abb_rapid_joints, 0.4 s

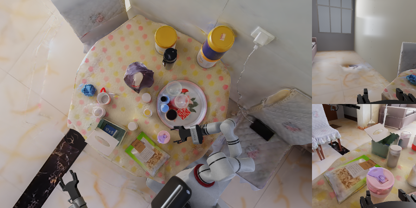R joints -36 112 -66 -115 -92 -92 100, 191 -215 133, 49 62 -61, 79 -62 0, 63. L joints -11 -119 50 85 110 57 -120, 515 320 213, 92 -28 -28, -28 -96 5, 63. Camera 305 -203 1534, 6 -6 -100, -78 -63 -1
T_ROB_R: MoveAbsJ [-35.8,111.8,-65.7,-115.2,-92.2,-91.8,99.9], vmax, fine, tool0;
T_ROB_R: g_MoveTo 62.8;
T_ROB_L: MoveAbsJ [-10.9,-118.5,49.8,85.1,110.4,56.8,-119.6], vmax, fine, tool0;
T_ROB_L: g_MoveTo 62.8;

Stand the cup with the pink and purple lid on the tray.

T_ROB_R: MoveAbsJ [-32.8,109.9,-71.3,-107.8,-95.4,-87.3,95.1], vmax, fine, tool0;
